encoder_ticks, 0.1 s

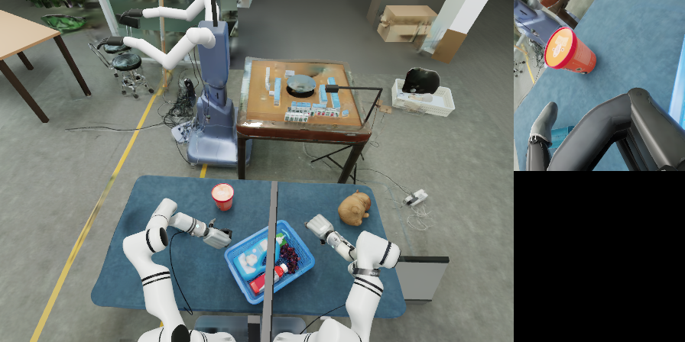R joints 73 -60 -33 -95 -63 60 -13, 451 -269 153, 5 0 -100, 82 57 5, 83, tips -1 73 141, -11 145 157, -15 76 85, -31 80 76, -49 80 72. L joints -79 -68 21 -52 144 73 30, 453 151 186, 73 -4 -69, -55 -64 -54, 91, tips 7 67 140, 20 150 142, 24 82 98, 35 81 74, 51 81 66. Camera -63 19 1266, 62 -1 -79, 1 -100 3
2881,1364,1669,965,1337,2735,1897,83,-1,73,141,-11,145,157,-15,76,85,-31,80,76,-49,80,72,1150,1277,2283,1459,3688,2880,2387,91,7,67,140,20,150,142,24,82,98,35,81,74,51,81,66

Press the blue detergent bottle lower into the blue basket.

2872,1369,1663,977,1320,2735,1911,90,-1,74,141,-11,145,157,-15,76,85,-31,80,76,-49,80,72,1150,1277,2283,1459,3688,2880,2387,96,7,68,140,20,150,142,24,82,98,35,81,74,51,81,66
